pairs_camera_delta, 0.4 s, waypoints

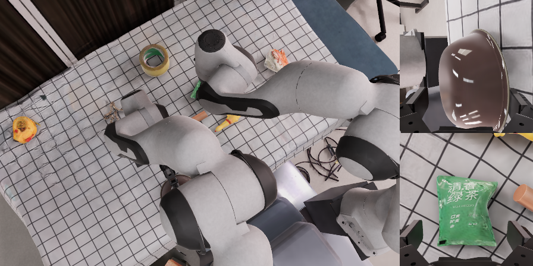R 31 -158 1174, 0 22 97, -47 86 -19, 85. L -81 166 1118, 36 84 40, -26 -32 91, 77. Camera 1184, 0 -23 -97

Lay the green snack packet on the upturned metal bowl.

R: position x=+0 y=+0 z=+0 rotation rx=+0.0 ry=-0.1 rz=+0.0 grip=-1 | L: position x=+3 y=+6 z=+5 rotation rx=+7.6 ry=-3.3 rz=+0.9 grip=+8
